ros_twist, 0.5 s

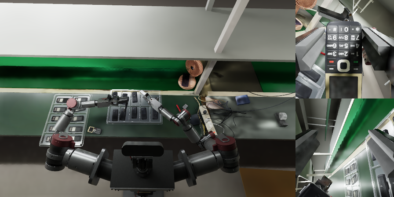R 505 18 223, 72 65 -22, -6 -26 -96, 61. L 434 132 265, 13 -99 5, -77 -7 63, 47. Camera -163 -8 1319, 50 -1 -87, 1 -100 2

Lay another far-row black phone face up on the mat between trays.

right_twist: {linear: {x: 0.000, y: 0.000, z: 0.000}, angular: {x: 0.00, y: 0.00, z: 0.00}}
right_gripper: {position: 0.062}
left_twist: {linear: {x: -0.077, y: 0.236, z: -0.121}, angular: {x: 1.00, y: -1.14, z: -0.41}}
left_gripper: {position: 0.041}
